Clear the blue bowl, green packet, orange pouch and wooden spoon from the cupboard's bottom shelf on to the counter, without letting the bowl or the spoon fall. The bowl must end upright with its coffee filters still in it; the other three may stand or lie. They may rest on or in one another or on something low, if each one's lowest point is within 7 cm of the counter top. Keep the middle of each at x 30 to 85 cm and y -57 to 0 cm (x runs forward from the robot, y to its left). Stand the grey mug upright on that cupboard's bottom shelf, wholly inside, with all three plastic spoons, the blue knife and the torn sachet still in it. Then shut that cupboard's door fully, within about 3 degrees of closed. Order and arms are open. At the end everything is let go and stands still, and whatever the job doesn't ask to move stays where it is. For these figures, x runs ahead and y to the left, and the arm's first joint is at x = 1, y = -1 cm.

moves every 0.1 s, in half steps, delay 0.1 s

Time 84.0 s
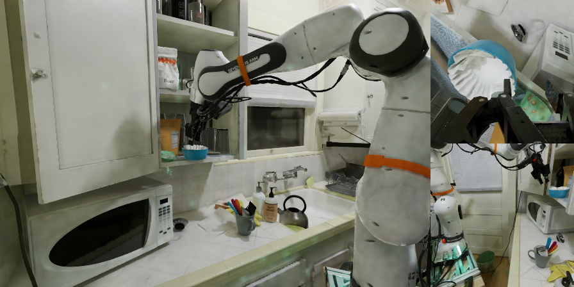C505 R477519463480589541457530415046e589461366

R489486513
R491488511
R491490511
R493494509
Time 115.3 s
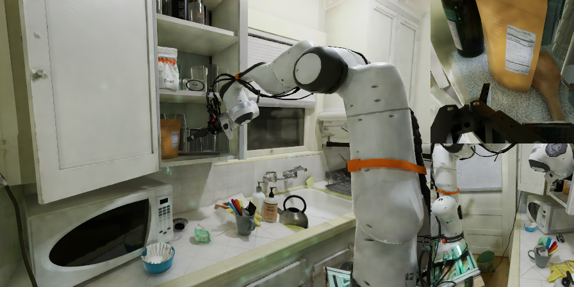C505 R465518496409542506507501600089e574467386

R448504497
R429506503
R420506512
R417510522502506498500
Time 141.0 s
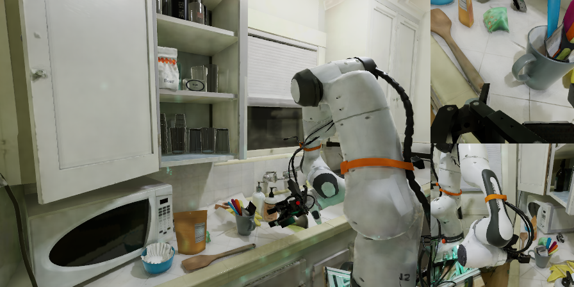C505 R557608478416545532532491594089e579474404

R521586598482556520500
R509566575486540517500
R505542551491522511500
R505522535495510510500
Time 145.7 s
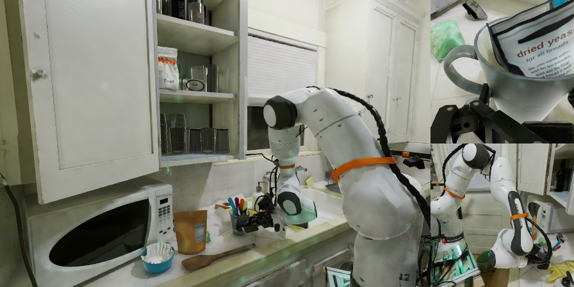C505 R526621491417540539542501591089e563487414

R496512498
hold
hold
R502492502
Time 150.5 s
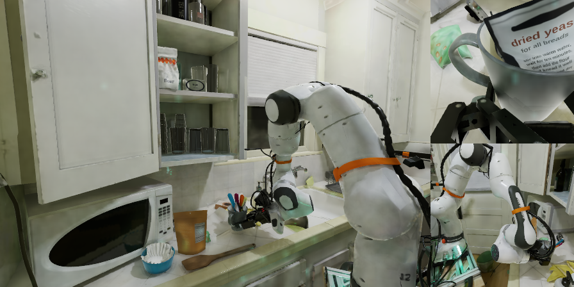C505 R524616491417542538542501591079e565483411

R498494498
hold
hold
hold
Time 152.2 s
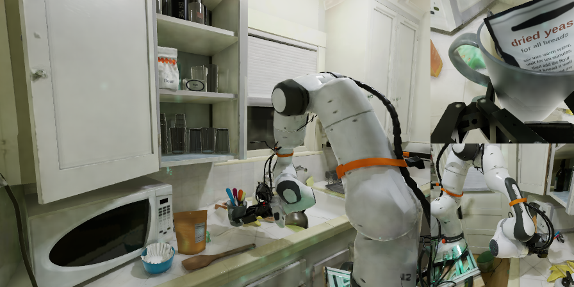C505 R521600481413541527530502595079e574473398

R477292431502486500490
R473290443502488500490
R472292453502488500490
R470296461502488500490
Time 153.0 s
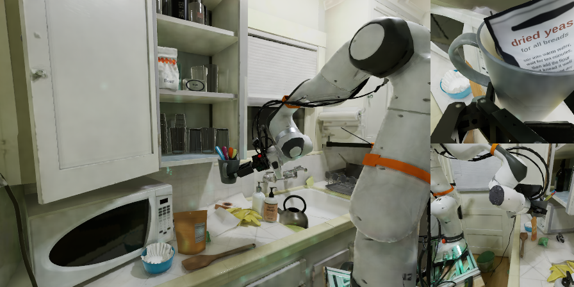C505 R511548468409540510512503599079e602461365

R439324512504498498490
R408364539504506498490
R381402563504514496490
R355450586504520496490
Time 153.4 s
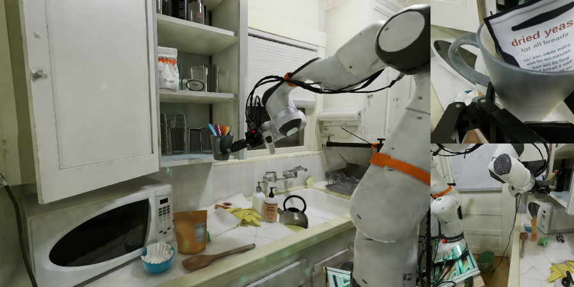C505 R501526468409540508510502599079e604462361

R335482605502526498490
R326500614502526498490
R326508616500524498490
R332502614502518500490
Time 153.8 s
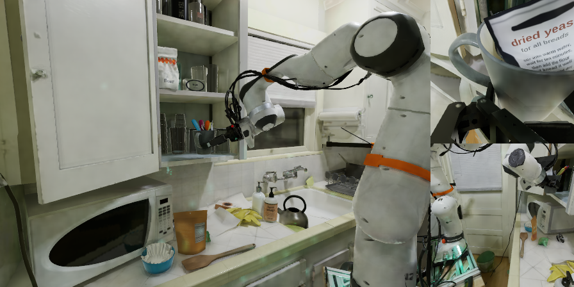C505 R477526479411542516519502598079e590462371

R337492611502514502490
R345488606504512502490
R352484600504512504490
R379500583504510504490
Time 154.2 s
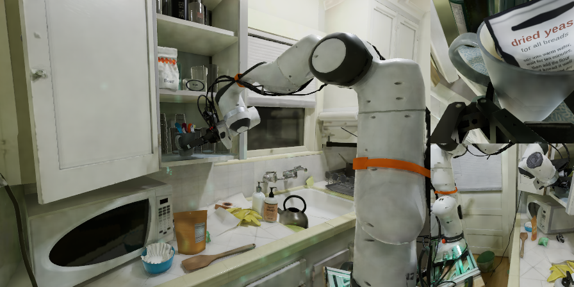C505 R460528488411543518520502598079e576465381

R405514569503510506490
R438524554501510506490
R460524542504510504490
R475510534506508505490
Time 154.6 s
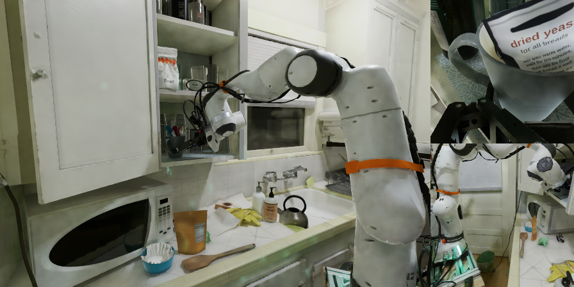C505 R450531494411542518521503598079e567469387

R483510527506508503490
R486510523506506501490
R488510523506506501490
R488510523506506501514
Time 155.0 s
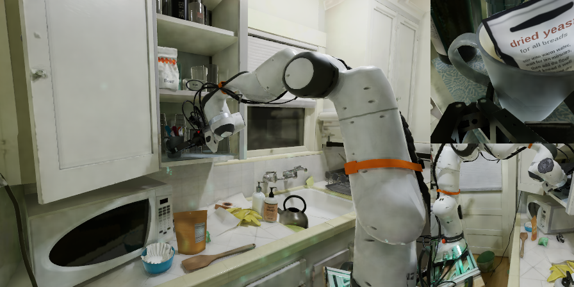C505 R450531494411541518521503598079e566470388

R488510521504506500511
R488510519504506500511
R492508515502504500505
R495500510
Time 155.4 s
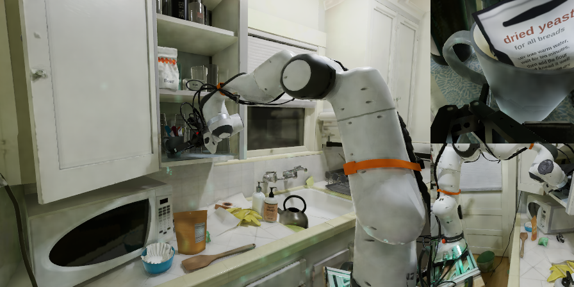C505 R448533496411541521524502597089e565471389

R498496504
R500492500
R502492498
R502494498
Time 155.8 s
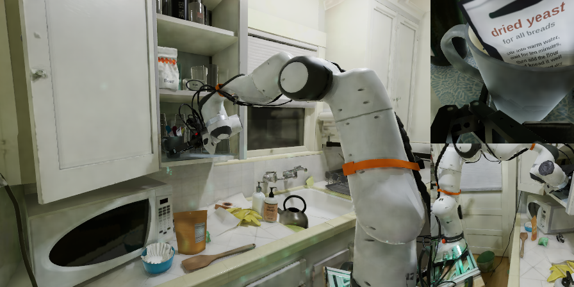C505 R448533497411541522524501597089e564471390

R504494498
R504496496
R504496496
R502496496
R502496496
R502496496
R502496496
R502498496
R502502496
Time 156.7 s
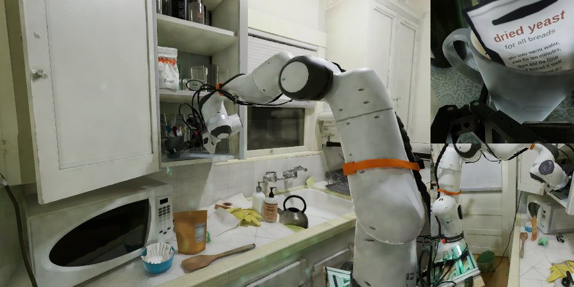C505 R448532497411540522524501597089e564471390

R502504496
R502504496
R502504496
R502504496
R502504496
R502504496
R517502494
R529500489
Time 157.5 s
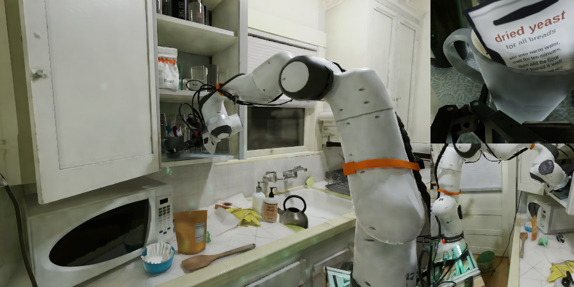C505 R448533497411541522524501597089e565471389

R564494480
R593490473
R616486461
R629484450502494500500
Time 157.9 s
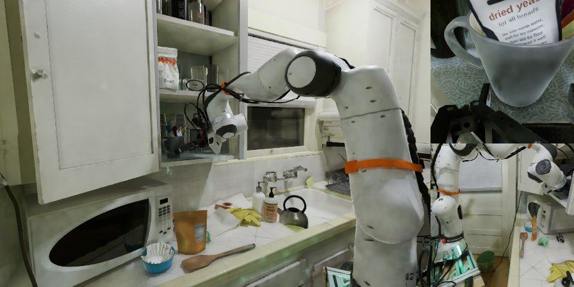C505 R458532496412541524527502596089e571468386

R608482424507484491500
R582484403512474483500
R535482365519458466500
R500480339523446452500
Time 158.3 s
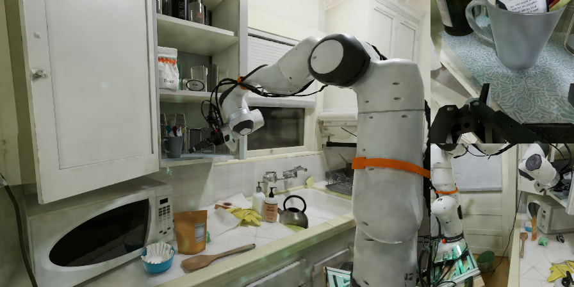C505 R472530487413546519518494598089e581463377

R475478319528438438500
R464476310531434433500
R464478312533432429500
R469480318533432427500
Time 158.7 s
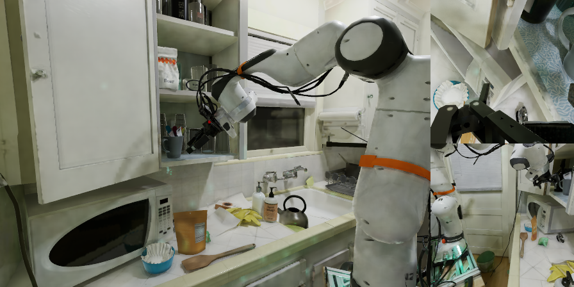C505 R466526454433574500474476594089e588461367

R470480330535434427500
R467476340537434427500
R459478347545438430500
R450480352549440432500
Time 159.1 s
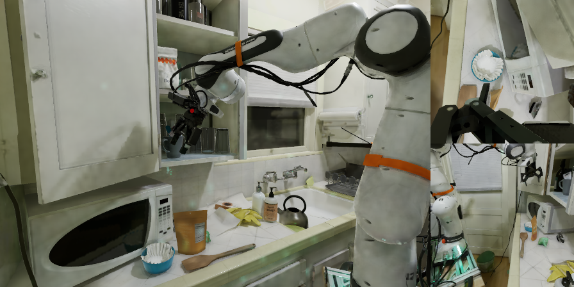C505 R462523429460591498439474575089e589461363

R437486357559444435500
R427490362564446440500
R414498369575448447500
R404504372583448454500
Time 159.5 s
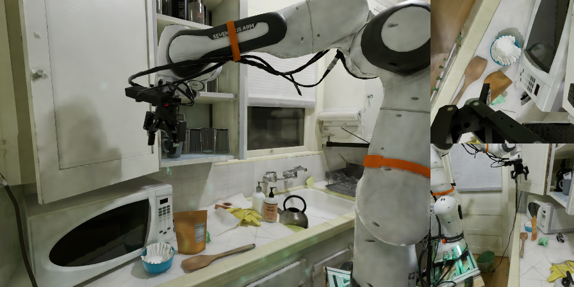C505 R455522403486596522412477543089e582462361

R393510377596446461500
R383514378604446468500
R375518377607444474500
R371520375609444476500
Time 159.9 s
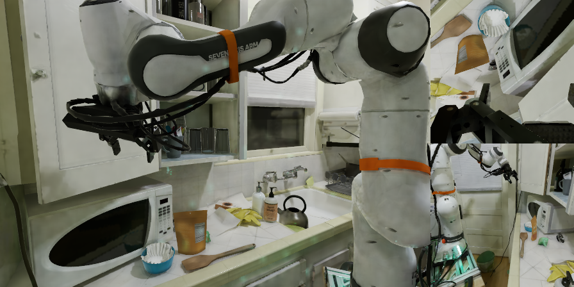C505 R443524382488574566401483501089e569465359

R356522390592454483500
R343522404578462485500
R331520439549480491500
R326518469527492495500
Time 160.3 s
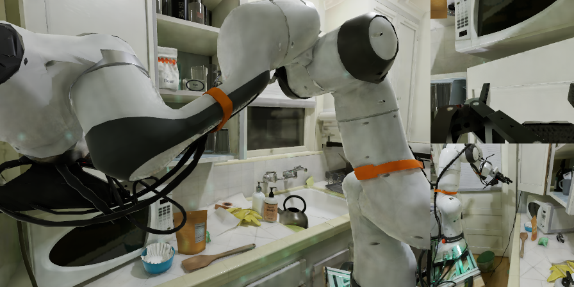C505 R425527365472540587404496471089e551474356

R352512492513502493500
R381506505507506495500
R423502505505506494500
R454498500504504496500
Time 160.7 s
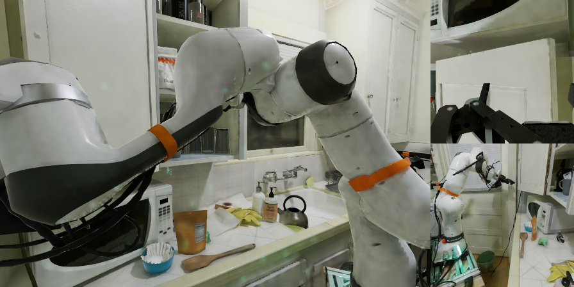C505 R408530364471538588405498470089e536485354

R474494495504504496500
R482492496506504497500
R486492499506502497500
R486496501506502497500
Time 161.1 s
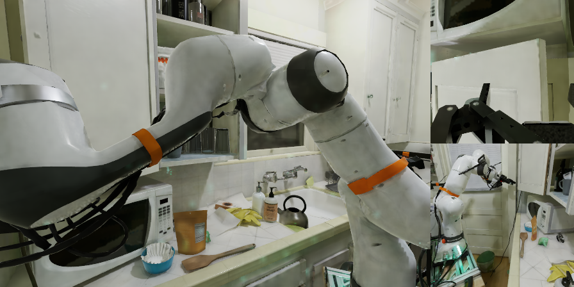C505 R406530363472538588404499470089e533488353

R486496501504502496500
R490496503
R492494501
R496494502
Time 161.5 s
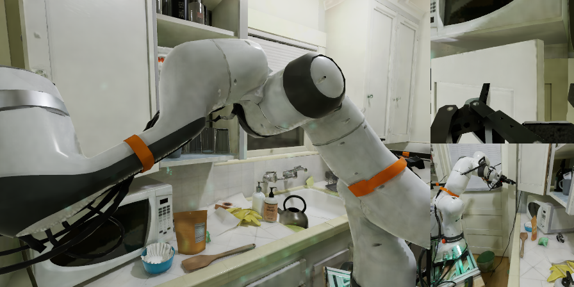C505 R405530364473537589404501471089e532490352

R500494502
R502496500
hold
hold
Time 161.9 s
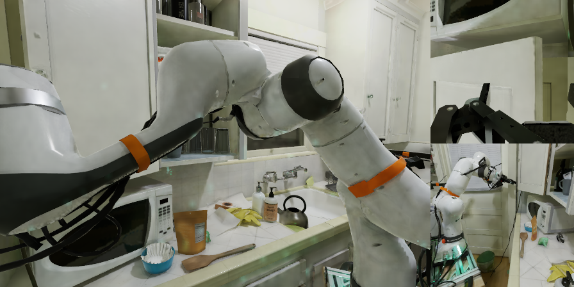C505 R404529364474537589404500471089e531490352

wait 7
R499506514
R495510526
R484524559
R473536590
R474540598
R479540594
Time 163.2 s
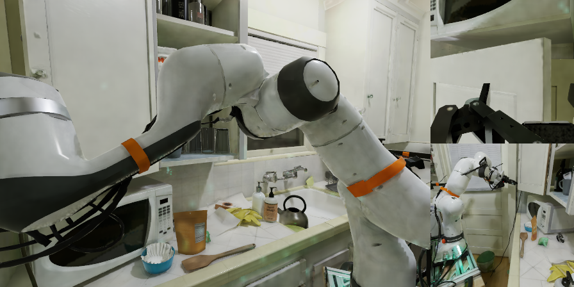C505 R403532373476537590404502473089e531490355

R511528555498500504500
R538514520498504504500
R568504480493512505500
R591500457489520505500
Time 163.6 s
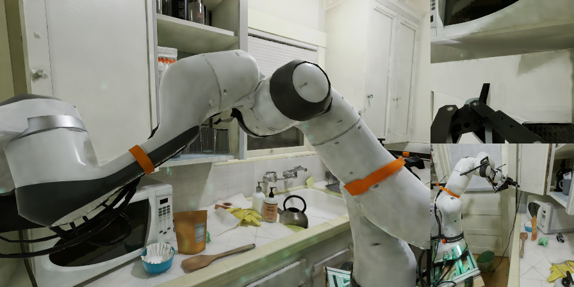C505 R405536381478537590403502475089e532489358

R624498442486532503500
R647498434484540502500
R667498434482546502500
R681498439482548504500
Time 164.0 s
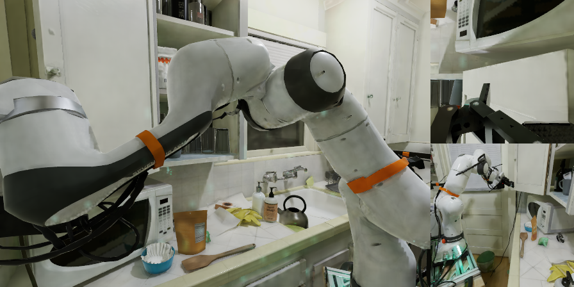C505 R423536372494543590400502492089e536485355

R690500452482550504500
R694500465481548506500
R697498481483548508500
R699498495483548508500
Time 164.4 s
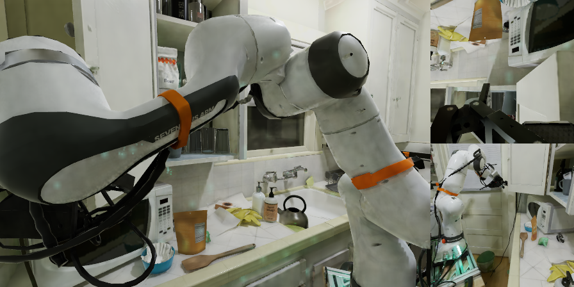C505 R453537364517553583402502519089e547477354

R703498516485548509500
R706498530485548511500
R704498550487548511500
R703500564489546513500
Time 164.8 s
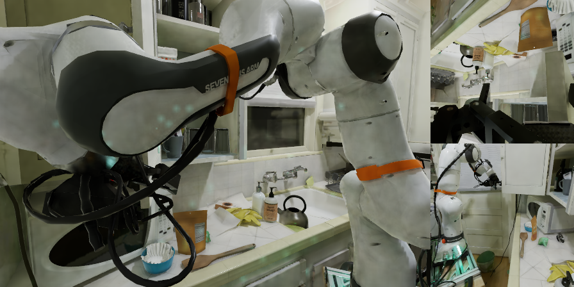C505 R477536365533559573408504539089e561469355

R693504583490544515500
R686508596490544519500
R674510611490542519500
R665512623490542519500
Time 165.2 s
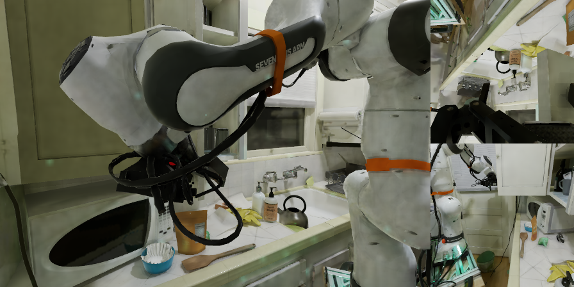C505 R502535377546564562418504557089e582462355

R650512633490536517500
R637514642490532515500
R618514648493520513500
R606514655493512511500
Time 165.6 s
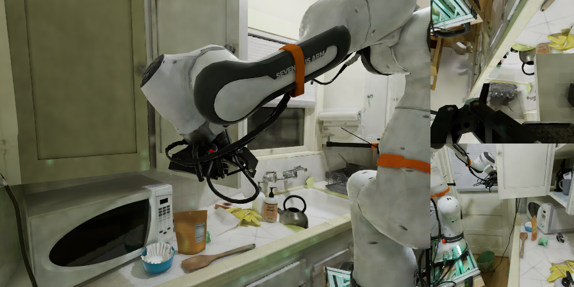C505 R523535398553568550430502571089e600462353

R586512665497500510500
R576510672499494508500
R559508677501486506500
R547506679502482504500
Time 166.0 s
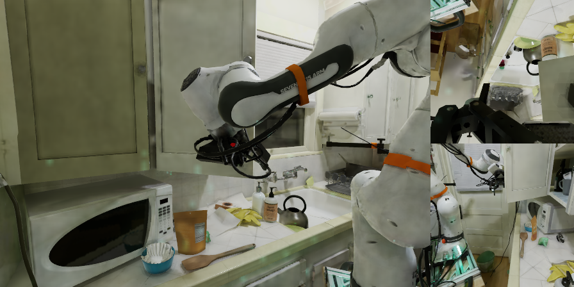C505 R535536423552570549430502571089e609463352

R531506682502476504500
R518504685502472502500
R504504685504464500500
R492504684504458498500
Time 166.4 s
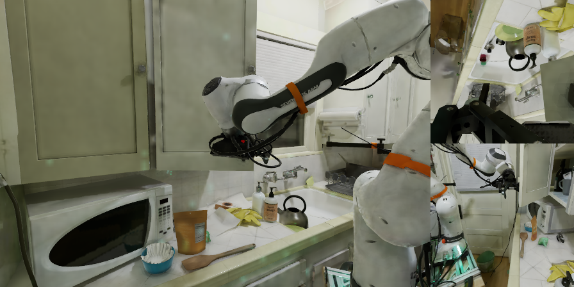C505 R539536450544570556421500562089e611463353

R479504671506456499500
R473504658506456497500
R466504639506458497500
R462500627506462497500
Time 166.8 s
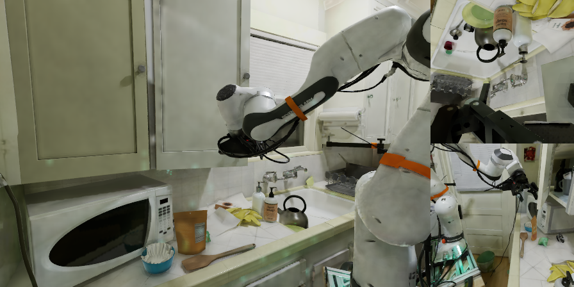C505 R538537473532568566410500543089e609462356

R459498613504466498500
R458496602504470498500
R459494590506474499500
R462494581506476499500
